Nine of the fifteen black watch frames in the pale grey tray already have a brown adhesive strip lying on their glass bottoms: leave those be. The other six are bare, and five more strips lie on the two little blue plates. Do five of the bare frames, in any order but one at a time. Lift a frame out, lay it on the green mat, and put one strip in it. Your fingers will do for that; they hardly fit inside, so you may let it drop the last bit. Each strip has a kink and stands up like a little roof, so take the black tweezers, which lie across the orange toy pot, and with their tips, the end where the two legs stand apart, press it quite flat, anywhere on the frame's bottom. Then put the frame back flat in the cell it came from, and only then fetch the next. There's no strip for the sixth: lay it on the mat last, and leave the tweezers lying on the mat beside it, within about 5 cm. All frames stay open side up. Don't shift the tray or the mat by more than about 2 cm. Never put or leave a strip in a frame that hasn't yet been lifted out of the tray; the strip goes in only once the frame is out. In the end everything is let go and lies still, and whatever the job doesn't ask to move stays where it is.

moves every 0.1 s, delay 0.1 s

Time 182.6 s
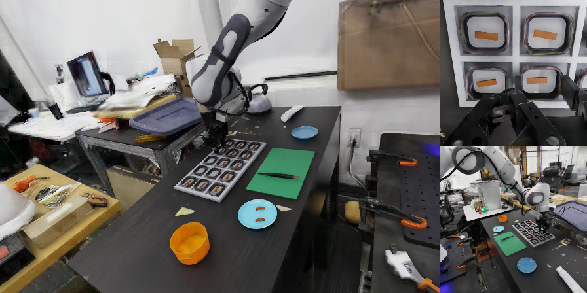C527 R475607446501600502447503415048e558481385

R497500497497501501490
R498500497497501501490
R498500497497501501490
R498500497497501501490
R498500497497501501490
R498500497497500500490
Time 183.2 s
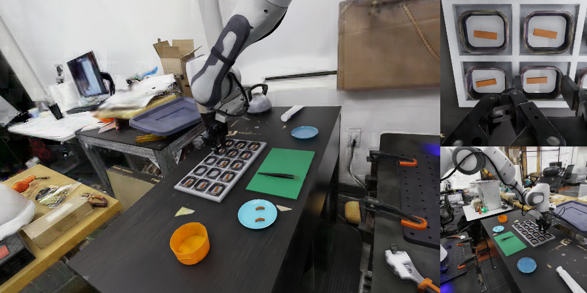C527 R474607445500600502446502416048e558481385

R499500497
R500500497
R500500498
R501500498
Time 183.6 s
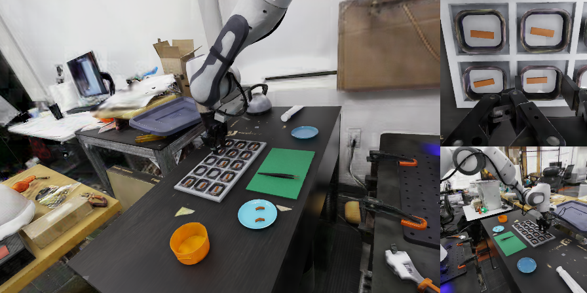C527 R474607445500600500445500416048e558482385

R501500498
hold
hold
hold
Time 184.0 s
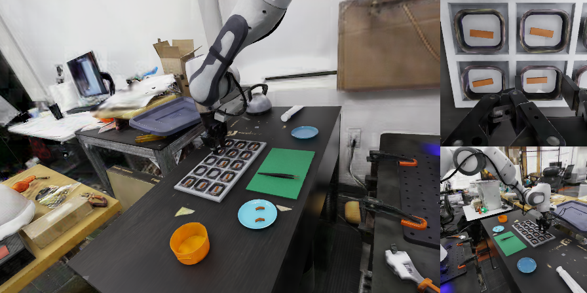C527 R474607445500600500446500416048e558482385

hold
R501500500500500500514
R501500500500500500510
R501500500500500500510
hold
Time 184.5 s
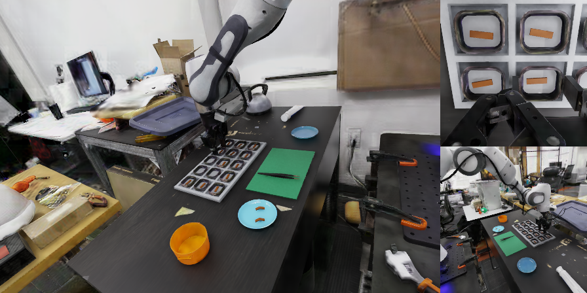C527 R474607445501600499447500415058e558482385

R502498499
R503496498
R503490498
R503485498
R497475490
R492467483
R483469468
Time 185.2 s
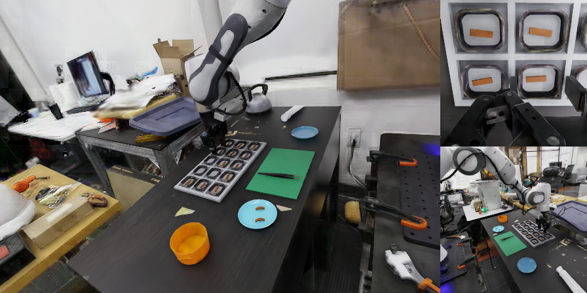C527 R473605444500600500447500415058e557481384

R477475456
R481487459
R488497467500503500500
R498505482500504500500
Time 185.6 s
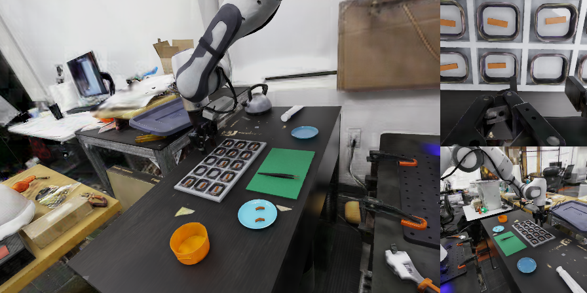C527 R464600433500600499449499414058e556478380

R504510494500504500500
R506510500501504500500
R504510502501504501500
R502507502501503501500
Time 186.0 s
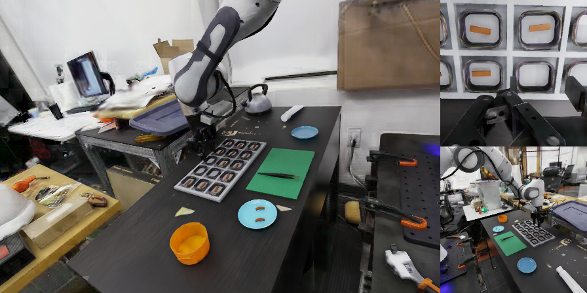C527 R465603430502600498448499414058e555479379

R501504503502503502500
R500501504502503502500
R499500504502503502500
R500500504502503502500
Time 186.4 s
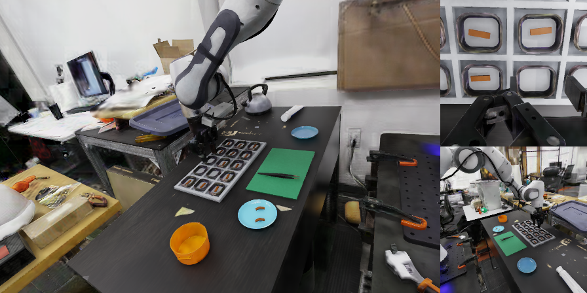C527 R465604430502600498448499414058e554480379

R500500504502503502500
R501500503502503502500
R502500502
R502499501
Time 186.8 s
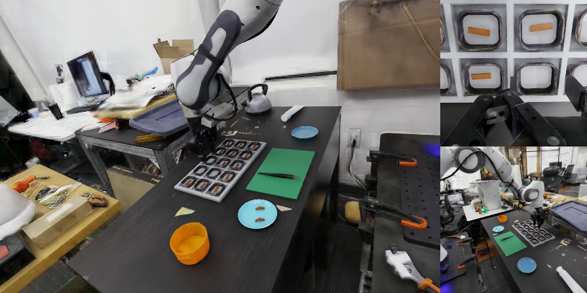C527 R465604431500600499446499416058e554480379

R502498500
R502496500
R502496500
R502496500
R502497499
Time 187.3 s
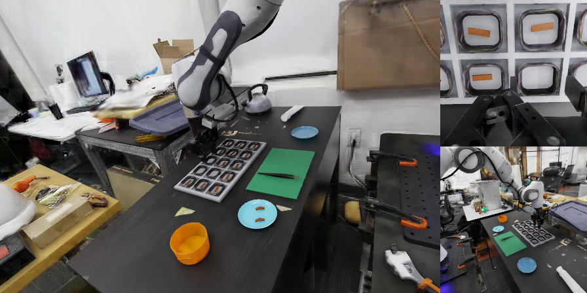C527 R465604431500600500446500416058e555479379

R501498499
hold
hold
hold
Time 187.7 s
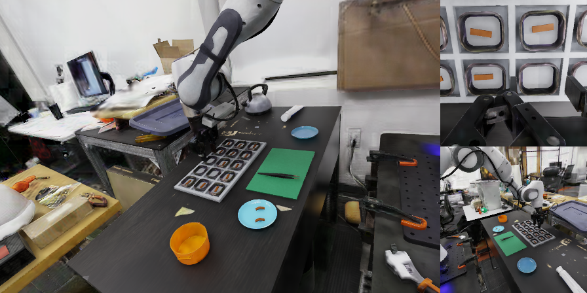C527 R465604431500600500446500416058e555479379

hold
R499503500499499499500
R498505501499497499500
R498508501
R498510501
R498512500
R498513500
R497512501
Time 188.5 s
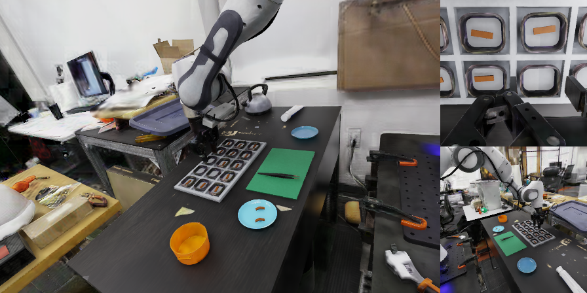C527 R466605431501600500446501416058e555479379

R496511501
R496509502
R495508502
R495507502
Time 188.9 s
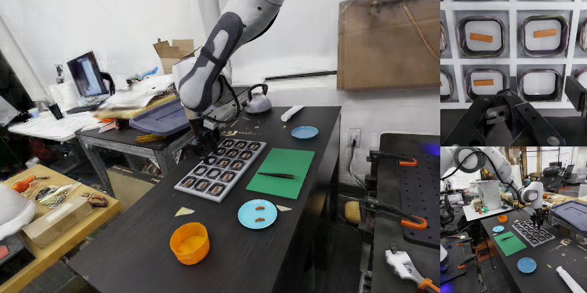C527 R466606431501600500446501416058e555479379

R495507502
R494507503
R494505503
R495503502500499501460
R496500501500500501460
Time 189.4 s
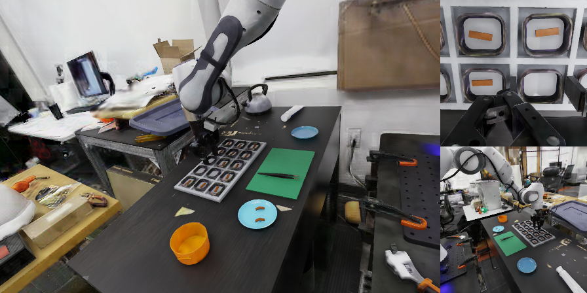C527 R466608431501600500448500415055e554481380

R500498499500500501460
R503497498500500501460
R504491498500500500460
R504486498500500500460
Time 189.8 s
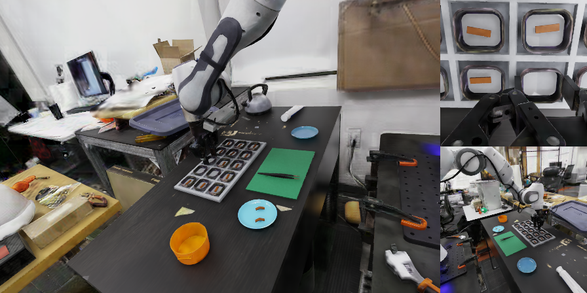C527 R465608431501600500448500415048e554481380

R511475495500496500490
R518466492500492500490
R542466484500481499490
R565471476500470499490
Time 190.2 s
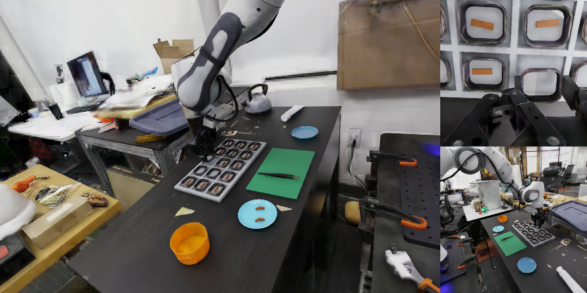C527 R465604432499600500453500412048e556479380

R586479468500461499490
R598485462500455499490
R606488458500452499490
R608488456501451499490
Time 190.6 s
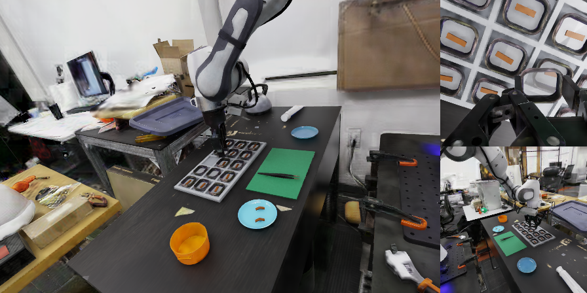C527 R485601426500600499497499400048e567464380

R608487455501450500490
R607487455501450500490
R603488457502452500490
R600490459502453500490
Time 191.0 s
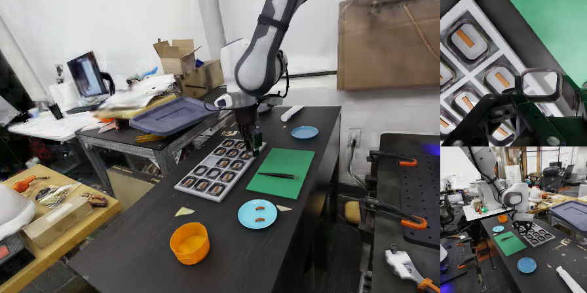C527 R508601418500600498541498409048e579453379

R582496465502463500490
R565502471502473500490
R542508480502484501490
R526512485502492501490
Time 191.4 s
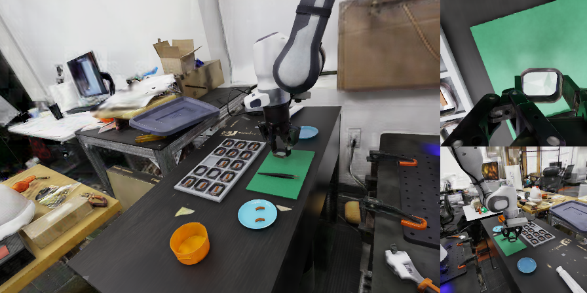C527 R528602411501600498571498430048e589447376

R517512490502497501490
R512511493
R510510493
R508508493
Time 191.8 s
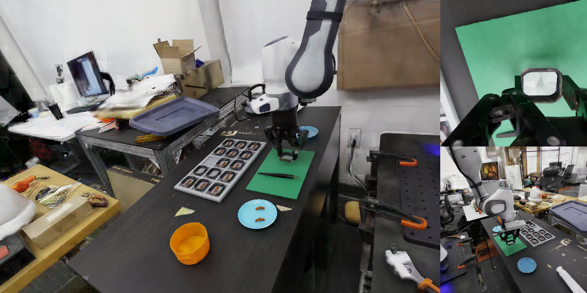C527 R532605410500600499576499435048e589447377

R508505494
R507503495
R507501495
R507500495
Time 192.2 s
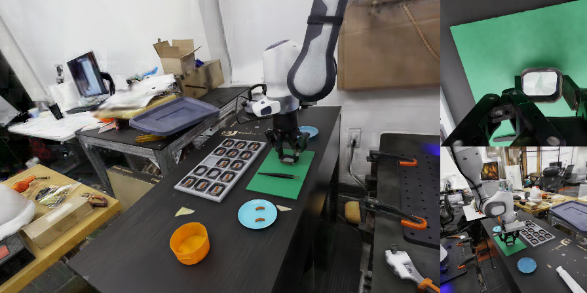C527 R532607409500600499576499435048e588448378

R506500495
R506500495
R507500495
R506499495
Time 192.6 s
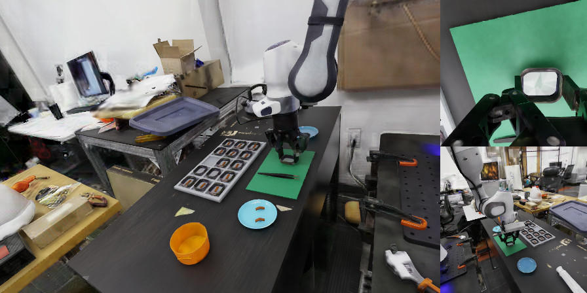C527 R532607409500600499576500434048e588448378

R505498497
R503496499
R502496500
R501496500
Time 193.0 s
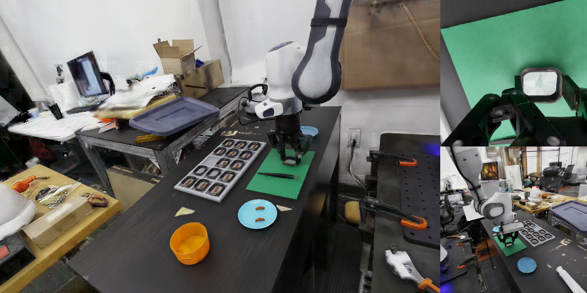C527 R533608408500600499575500433048e587448378

R501496501
R501497501
hold
hold
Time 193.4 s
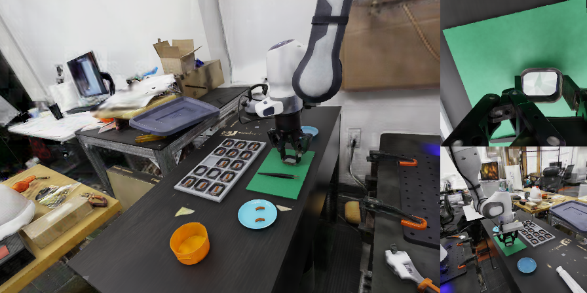C527 R533607408500600500575500433048e588448377

hold
hold
hold
R500501500499500499518
R500501500499500499518
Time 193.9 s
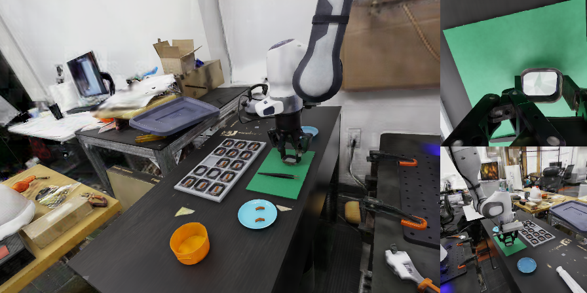C527 R534607408500600500575500433048e588447377

R500501500499500499518
R500501500499500499511
R501500499
R501499498
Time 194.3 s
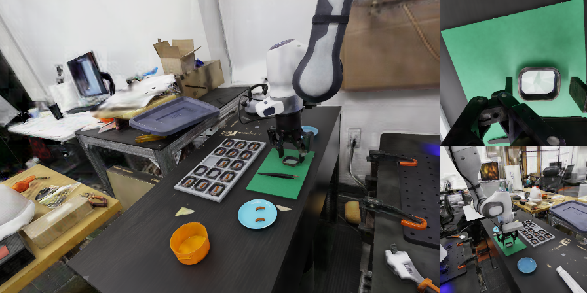C527 R534607408501600500575499433065e588447377

R500491498
R500484498
R494472489500504501500
R489462481500508501500
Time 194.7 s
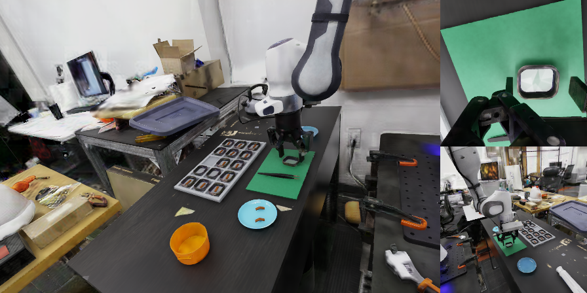C527 R534605407501600500574499433065e588446375

R477466459500517500460
R467472440501526500460
R459483425501532500460
R454491416500536500470
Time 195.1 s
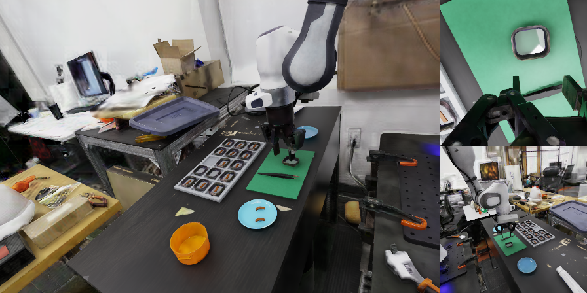C527 R524596394500600500558500419042e588442366

R452496415499538500480
R451498418499539500491
R451499425499538499500
R450500431499537499500
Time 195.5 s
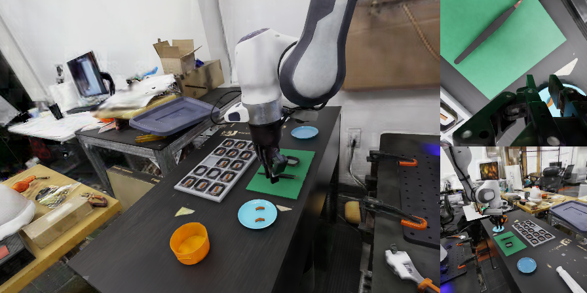C527 R510595367500600500525500403022e582441357

R459507449499529499500
R468514465499522499500
R481522484499514499500
R489527497499508499500
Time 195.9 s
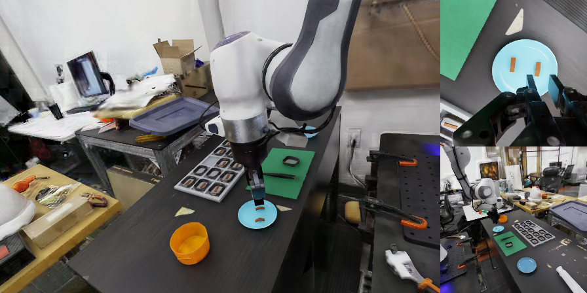C527 R501594352500600501500501400022e577443352

R493526503499504499500
R492523503
R491517501
R490513499
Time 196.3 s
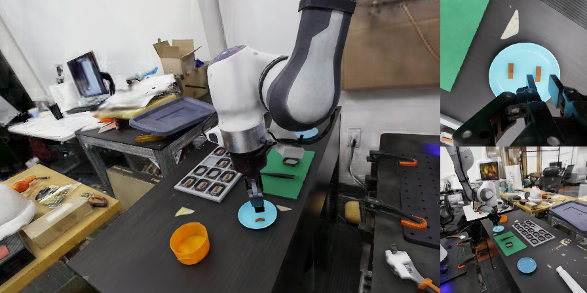C527 R501599353502600500497500400022e573445353

R490510498
R491508499
R491507499
R492507500
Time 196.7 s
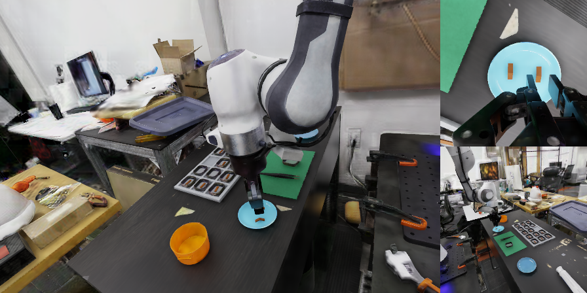C527 R501600353502600500497500400022e572446354

R493507499
R495506499
R497504499
hold
